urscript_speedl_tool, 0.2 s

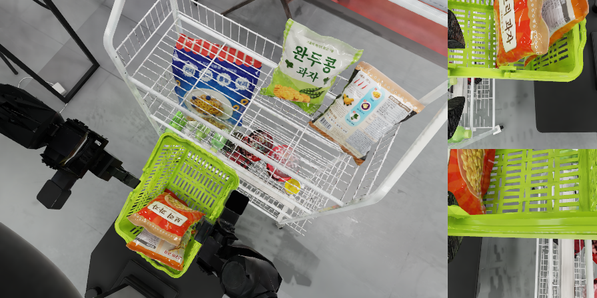R -43 884 31, -11 96 25, 87 22 -45, 7. L -256 776 147, 20 98 -8, -78 20 60, 53. Camera 749, 0 96 28, 100 0 0

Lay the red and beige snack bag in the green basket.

speedl(in_tool([-0.002, 0.000, 0.000, 0.00, 0.00, 0.00]), a=5) # right
rq_move(255) # right
speedl(in_tool([0.001, 0.000, 0.019, 0.00, 0.00, 0.00]), a=5) # left
rq_move(118) # left
